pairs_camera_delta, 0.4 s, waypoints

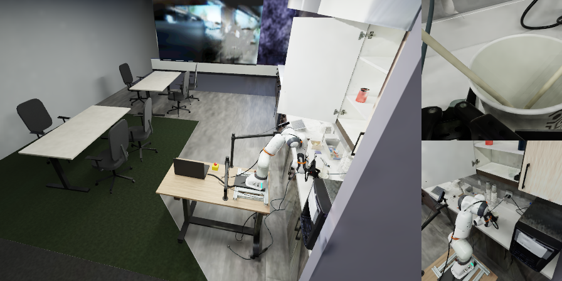R 1139 380 2154, 89 44 -8, -38 66 -65, 81. Camera 1646, 0 -84 -54

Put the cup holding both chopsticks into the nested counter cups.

position x=+5 y=+4 z=+5 rotation rx=+0.6 ry=-0.2 rz=-0.3 grip=+7
